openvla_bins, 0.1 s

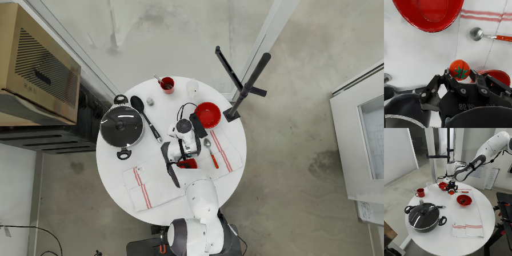R -36 71 1352, 0 23 97, 47 86 -20, 59. Camera 1424, 0 -21 -98

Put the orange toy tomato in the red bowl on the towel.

128 137 125 128 128 128 55
